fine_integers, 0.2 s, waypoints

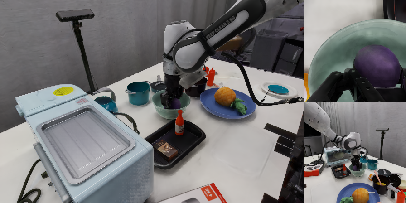R 684 43 50, -1 2 -100, -2 100 2, 54. Camera 312 577 498, 57 -62 -54, -74 -67 -1
68370,4298,5001,358,-31293,-306,5423

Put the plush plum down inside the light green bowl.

68383,3743,4958,-45,-31374,-21,7819
